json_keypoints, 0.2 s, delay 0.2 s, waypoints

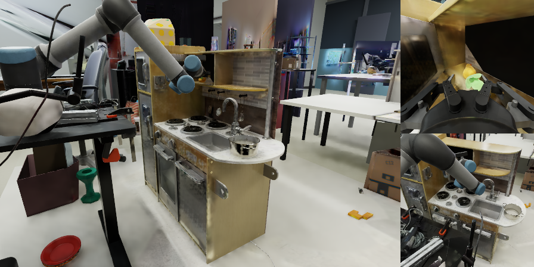R 836 124 349, 57 77 -28, 80 -59 0, 64. Camera 150 -1117 437, 46 84 -30, 87 -48 0
{"arm": {"points": [767.4, 30.8, 382.2, 802.3, 148.5, 349.0, 869.8, 98.5, 349.0]}}

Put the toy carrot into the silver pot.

{"arm": {"points": [774.6, 40.9, 381.4, 809.6, 158.5, 347.9, 877.2, 108.3, 348.1]}}
